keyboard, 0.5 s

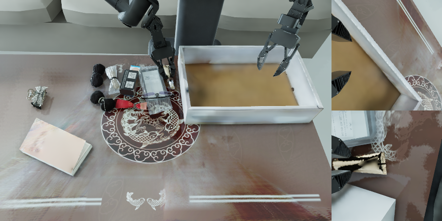R 38 841 717, 26 92 -29, 96 -21 20, 19. L 381 672 599, -30 81 -50, -76 11 64, 50. Camera 864, 3 84 54, 100 -3 0

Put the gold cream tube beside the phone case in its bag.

R> d1 z22
